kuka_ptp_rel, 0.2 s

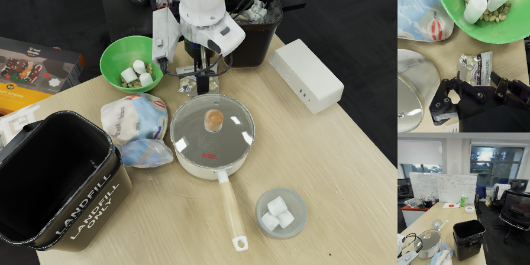R joints -6 22 -4 -151 15 172 -101, 401 -91 4, 0 -1 -100, -97 23 0, 89. Camera 848 -225 632, -43 12 -89, 27 96 0

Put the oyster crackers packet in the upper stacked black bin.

PTP_REL {A1 0.04, A2 0.01, A3 -0.04, A4 0.03, A5 -0.05, A6 -0.04, A7 0.06}
